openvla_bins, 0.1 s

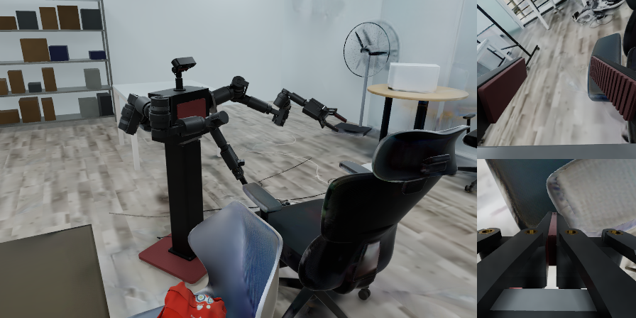R 39 133 1732, 47 83 28, -7 35 -93, 0. L 546 -178 1908, 77 55 -32, -64 68 -36, 70. Camera 1393, 0 -94 -34

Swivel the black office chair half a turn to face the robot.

127 129 124 129 129 129 0 128 128 128 128 128 128 209
